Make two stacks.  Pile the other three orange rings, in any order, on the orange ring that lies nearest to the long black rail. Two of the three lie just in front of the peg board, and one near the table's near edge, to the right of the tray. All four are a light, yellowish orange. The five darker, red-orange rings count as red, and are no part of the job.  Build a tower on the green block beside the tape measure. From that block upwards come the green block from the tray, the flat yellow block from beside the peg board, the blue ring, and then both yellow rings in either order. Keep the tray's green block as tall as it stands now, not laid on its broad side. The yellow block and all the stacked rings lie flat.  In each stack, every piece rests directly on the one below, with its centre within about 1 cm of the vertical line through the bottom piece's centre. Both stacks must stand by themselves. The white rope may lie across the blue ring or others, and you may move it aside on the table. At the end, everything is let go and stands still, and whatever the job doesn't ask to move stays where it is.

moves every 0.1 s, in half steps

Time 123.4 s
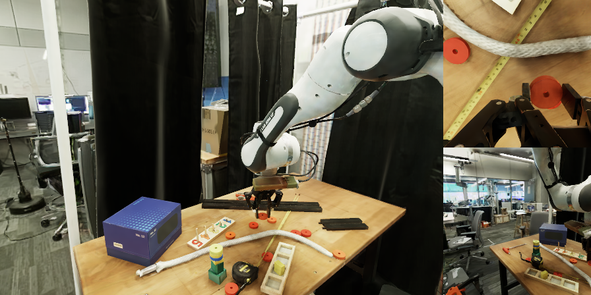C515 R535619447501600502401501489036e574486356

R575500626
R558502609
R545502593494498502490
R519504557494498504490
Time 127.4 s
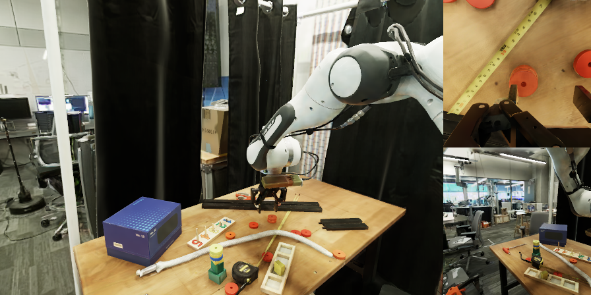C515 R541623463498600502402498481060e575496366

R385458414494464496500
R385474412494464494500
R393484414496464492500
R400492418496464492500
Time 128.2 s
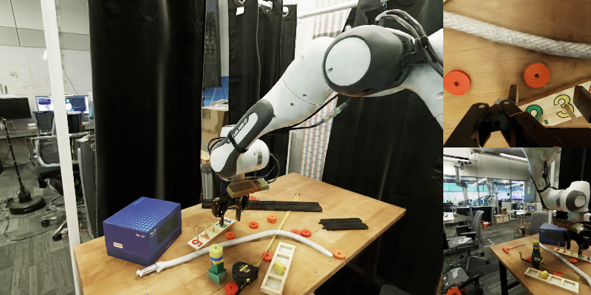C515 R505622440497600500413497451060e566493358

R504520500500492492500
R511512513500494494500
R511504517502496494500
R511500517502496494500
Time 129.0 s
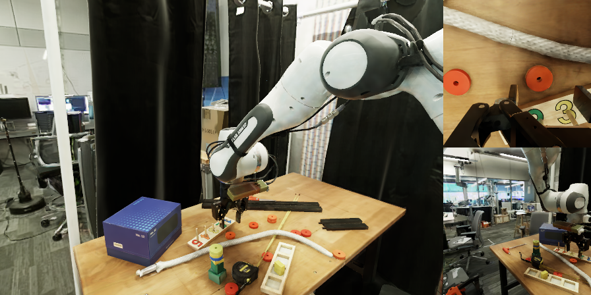C515 R506624441500600501415500448060e565494359

hold
hold
R500498496
R500498496
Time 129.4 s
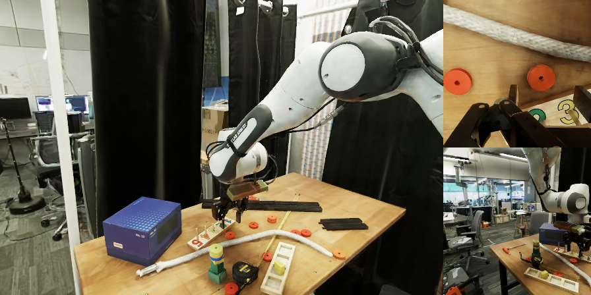C515 R506624441500600500414500448060e565495359

R500498496
R498498496
hold
hold
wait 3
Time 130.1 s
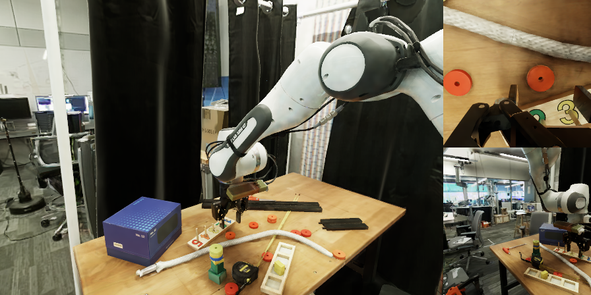C515 R506624441501600500414501449060e565495359

hold
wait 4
R502518500
R502538500
R502554500
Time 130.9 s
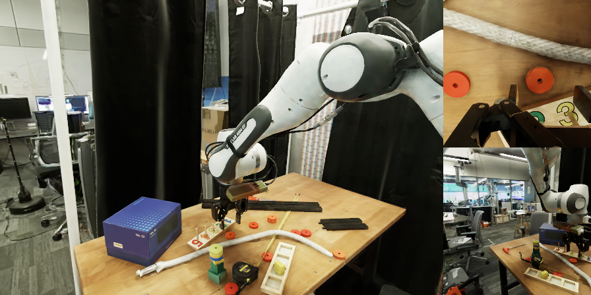C515 R506625440501600499414501449060e564496359

R500564502
R498558508
R493548512504500504500
R491530516506500504500
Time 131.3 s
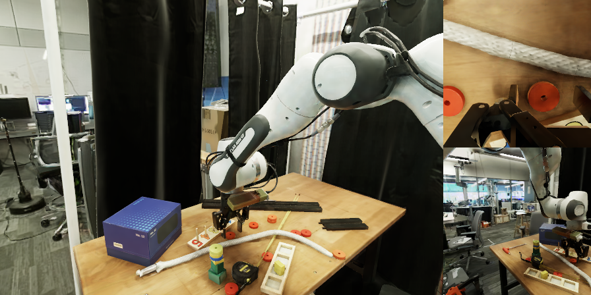C515 R507632439502600498414501449060e563499361

R489518515506500504500
R489512515506500504500
R491510516506500504500
R491510516506500504500
R491510514506500504500
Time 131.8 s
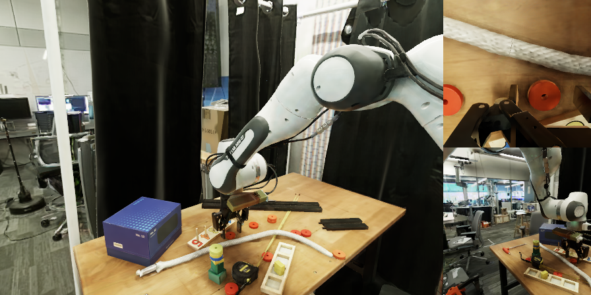C515 R506633439501600499414501449060e563499362

R493510512504500504460
R498508508502500502460
R498506504500500500460
R500502502500500500460
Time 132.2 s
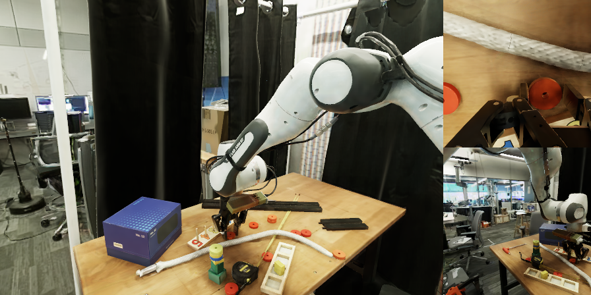C515 R506634440501600500414501449040e562500362

R500498502500500500461
R502500500500500500464
R502500500500500500464
R502500500500500500464
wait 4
R504472496
R506444492
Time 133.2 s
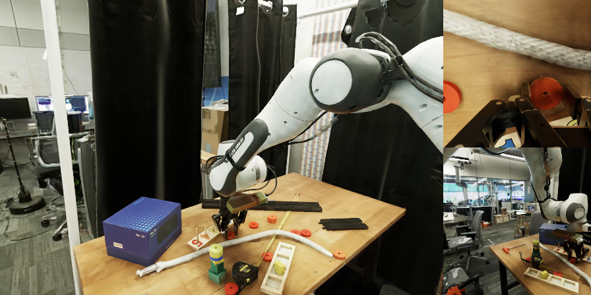C515 R506634441500600501414501449036e563500362

R537420512
R568402530
R606414546
R629432555494496498490
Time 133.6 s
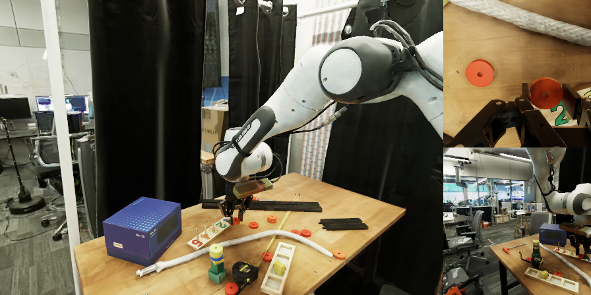C515 R511624448500600503413501450036e566496361

R639454556492496498490
R637468554492496500490
R629474551492496500490
R619472551492496502490
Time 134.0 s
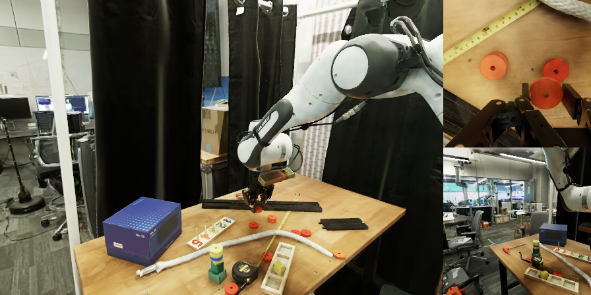C515 R536619462501600504413503450036e575494365

R596472541492496502490
R572474534492496504490
R535480514492496504490
R508488498492496504490
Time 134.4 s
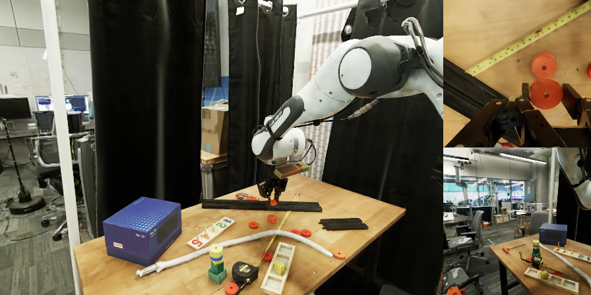C515 R549616469502600503414503450036e580494367

R491494489492496504490
R487496485492496504490
R487496485492496504490
R489496489494498504490
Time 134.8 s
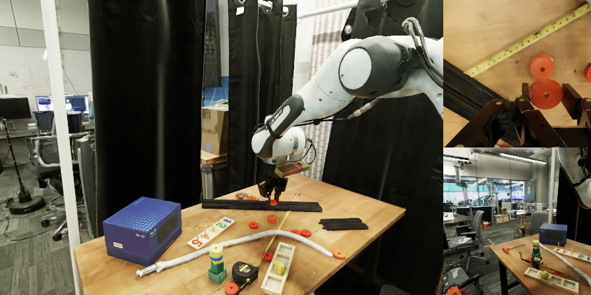C515 R549616468501600502414502449036e581494367

R490496493
R496498498
hold
hold
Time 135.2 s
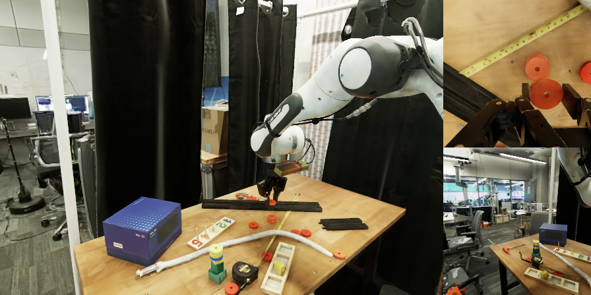C515 R547616467500600500414500448036e580494367

hold
R506524492
R511546487
R511564487
R509574490
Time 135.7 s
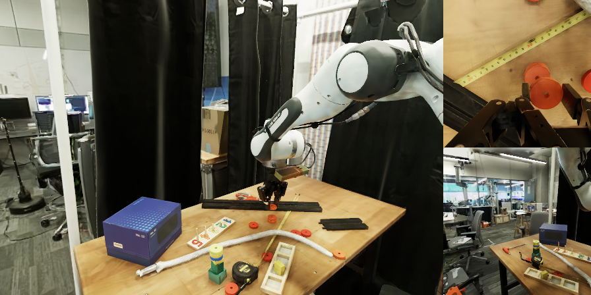C515 R548621465501600498414500449036e580496368

R506562496
R504548500506500502490
R504524504506500502490
R502508504506500502490
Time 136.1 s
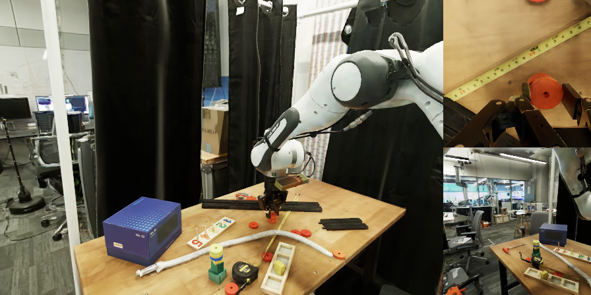C515 R549629464501600497414500448036e579499370

R502500506506500502490
R502498506508500502490
R502498506508500502490
R502498506506500502490
hold
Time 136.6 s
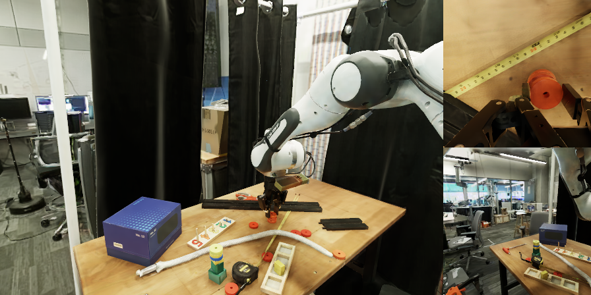C515 R548629466501600499414500448036e579499371

R504500496
R504498496502500500524
R502496494502500500524
R500492494500500500524
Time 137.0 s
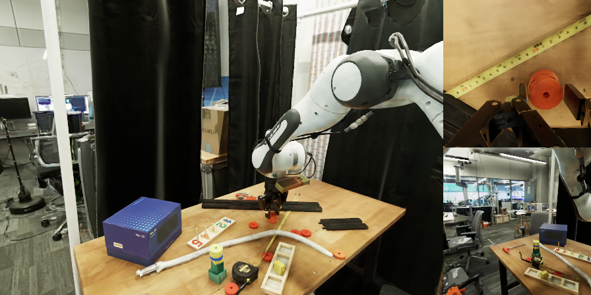C515 R549629466500600500414500449046e579499370

R500492494500500500518
R503468490500498500510
R507444486
R530432458500490500500
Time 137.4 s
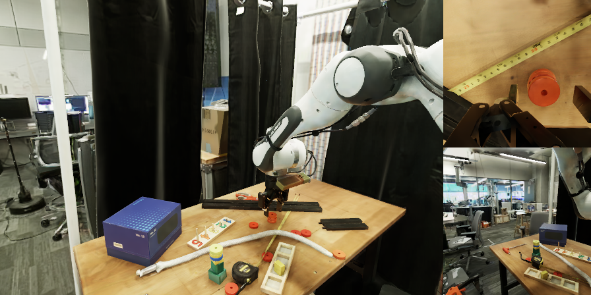C515 R549626465500600501415501448060e580496368

R552430429498482500500
R575448402496478498500
R586464389498476498500
R591480381500476498500
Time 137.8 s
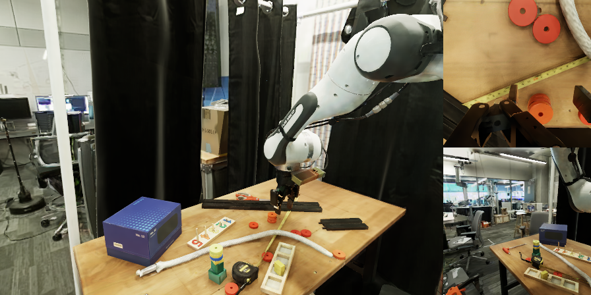C515 R559619454500600500421500439060e586486360

R593488375500474498500
R593490375500474498500
R593488377502474498500
R591486379502474498500
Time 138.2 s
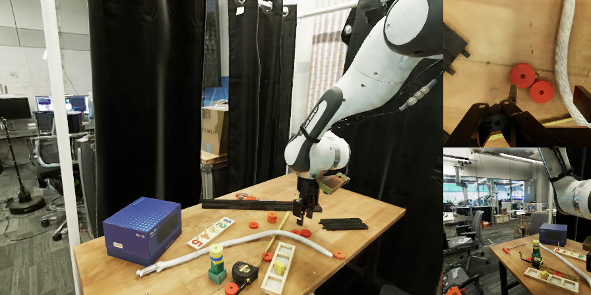C515 R573620436500600499429499430060e592477351

R591484381502474498500
R586490385502474498500
R586496391504474498500
R567510415504480500500
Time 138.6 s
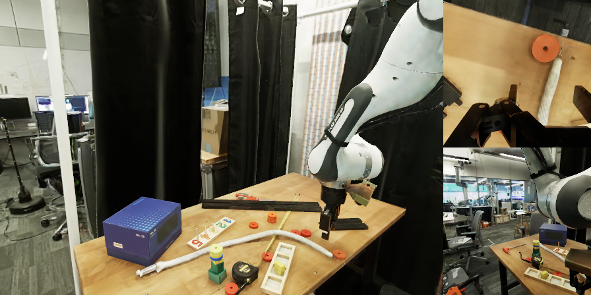C515 R586621419500600499438499421060e597472341

R551522441504484500500
R528514471502490500500
R512506495
R501496510
